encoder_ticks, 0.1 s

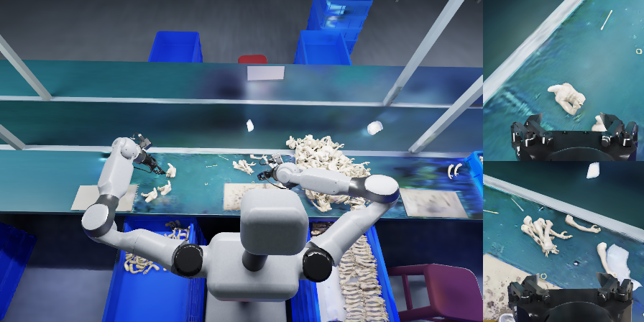R joints -131 -42 89 117 132 -27 41, 503 -86 125, 47 23 -85, 44 -90 0, 88. L joints 147 18 -111 -70 -31 33 70, 530 479 113, 22 -26 -94, -77 -64 0, 88. Camera -167 40 1332, 52 0 -85, 2 -100 1
562,1570,3066,3382,3547,1740,2516,88,3726,2255,780,1252,1691,2419,2839,88

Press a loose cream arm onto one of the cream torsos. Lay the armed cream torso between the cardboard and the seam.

564,1415,3063,3246,3640,1713,2504,88,3726,2255,780,1252,1691,2419,2839,88
